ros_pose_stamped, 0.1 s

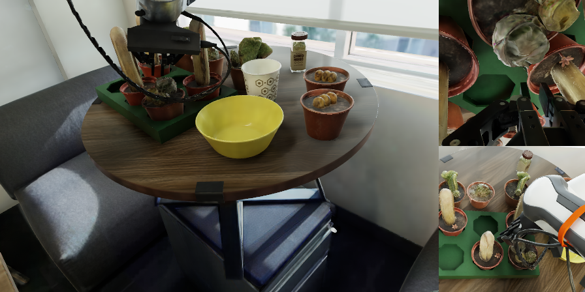R 593 52 109, 7 48 -87, -81 54 23, 18. Camera 229 -578 379, 52 62 -59, 71 -70 -11
pose: {position: {x: 0.5934, y: 0.0525, z: 0.1089}, orientation: {x: -0.434, y: 0.865, z: 0.205, w: 0.145}}
gripper: {position: 0.0182}

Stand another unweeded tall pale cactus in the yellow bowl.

pose: {position: {x: 0.5928, y: 0.0550, z: 0.1106}, orientation: {x: -0.438, y: 0.866, z: 0.200, w: 0.138}}
gripper: {position: 0.0186}
